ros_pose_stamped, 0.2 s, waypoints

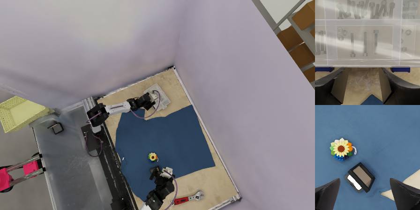R 330 -159 140, 39 51 -77, 73 -68 -9, 89. L 462 349 31, 64 13 -76, 19 -98 -1, 51. Camera 385 24 1313, 10 21 -97, 91 -41 0
right_pose: {position: {x: 0.3297, y: -0.1590, z: 0.1396}, orientation: {x: -0.869, y: -0.360, z: -0.293, w: 0.171}}
right_gripper: {position: 0.0890}
left_pose: {position: {x: 0.4617, y: 0.3488, z: 0.0310}, orientation: {x: -0.933, y: -0.088, z: -0.347, w: 0.037}}
left_gripper: {position: 0.0512}

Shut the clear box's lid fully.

right_pose: {position: {x: 0.3298, y: -0.1589, z: 0.1399}, orientation: {x: -0.869, y: -0.360, z: -0.293, w: 0.171}}
left_pose: {position: {x: 0.4667, y: 0.3481, z: 0.0336}, orientation: {x: -0.931, y: -0.084, z: -0.355, w: 0.032}}
left_gripper: {position: 0.0507}
